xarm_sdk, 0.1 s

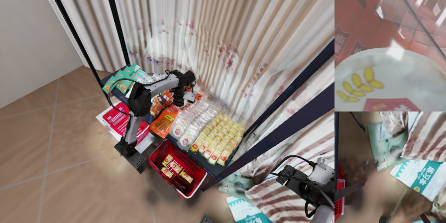R 275 -354 306, 45 1 -89, -1 -100 -1, 94. L 437 264 133, 20 5 -98, -87 -45 -20, 72. Camera -85 -67 867, 45 38 -81, 65 -76 0
right.set_servo_cartesian([274.7, -354.1, 305.9, -179.1, -26.8, -1.2])
right.set_gripper_position(850)
left.set_servo_cartesian([436.6, 264.2, 133.1, -168.7, -2.6, -63.0])
left.set_gripper_position(648)

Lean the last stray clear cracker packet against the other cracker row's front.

right.set_servo_cartesian([274.6, -354.0, 306.0, -179.1, -26.8, -1.2])
left.set_servo_cartesian([408.4, 235.0, 149.2, -165.8, -15.4, -53.4])
left.set_gripper_position(627)
